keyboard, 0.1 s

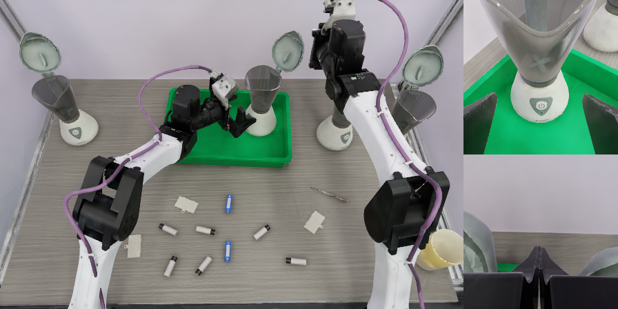R 221 581 651, -3 27 96, 100 0 3, 0. L 36 724 570, 84 13 53, 54 0 -84, 89. Camera 850, 0 86 50, 100 -1 0

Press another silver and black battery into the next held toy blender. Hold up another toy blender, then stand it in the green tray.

L> r1
